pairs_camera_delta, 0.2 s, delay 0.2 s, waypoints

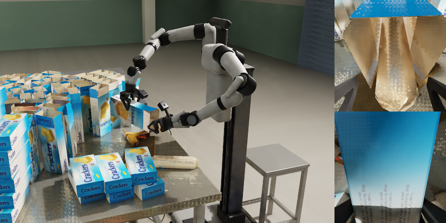R -194 -24 1914, 0 94 35, -63 27 -72, 56. L -61 68 1829, -71 12 69, 65 -26 72, 88. Camera 871, 0 -94 -34

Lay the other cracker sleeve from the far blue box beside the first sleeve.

R: position x=+1 y=-1 z=-1 rotation rx=-0.6 ry=+0.6 rz=-0.1 grip=-6 | L: position x=+2 y=+1 z=+0 rotation rx=+0.0 ry=-0.3 rz=-0.5 grip=-20
